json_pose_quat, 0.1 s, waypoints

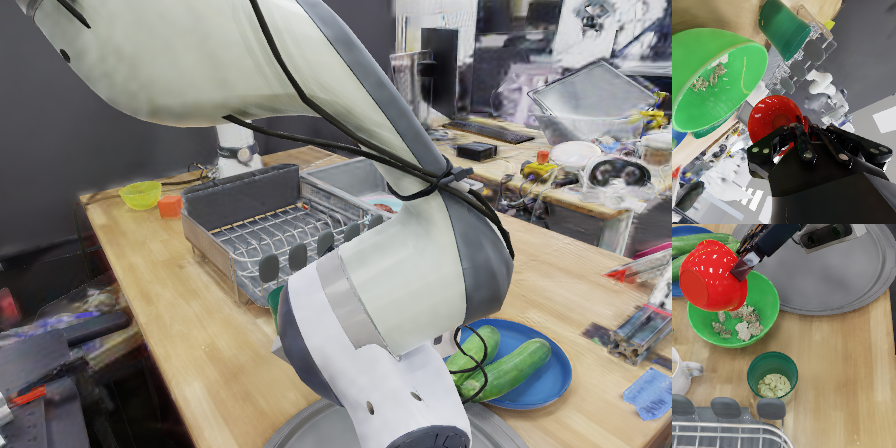R 558 -88 182, 48 87 -11, -55 39 74, 6. Camera 238 -529 493, 51 75 -42, 81 -58 -5
{"arm": {"position": [0.558, -0.088, 0.182], "rotation": [0.387, -0.088, 0.739, 0.544], "gripper": 0.006}}

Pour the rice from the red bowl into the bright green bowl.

{"arm": {"position": [0.561, -0.084, 0.179], "rotation": [0.383, -0.090, 0.740, 0.545], "gripper": 0.000}}
